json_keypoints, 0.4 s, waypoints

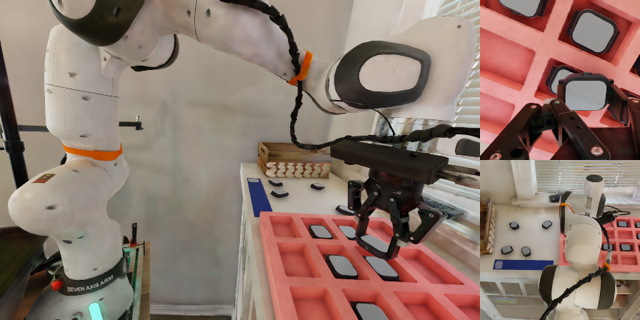R 508 -299 72, -4 -1 -100, -3 100 -1, 52. Camera 150 -474 286, 39 89 -26, 92 -38 7
{"arm": {"points": [512.3, -297.5, 191.7, 509.1, -334.8, 72.1, 506.8, -263.1, 71.4]}}

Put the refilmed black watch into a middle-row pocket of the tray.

{"arm": {"points": [498.8, -358.3, 198.0, 496.9, -374.2, 78.1, 499.9, -342.9, 78.0]}}
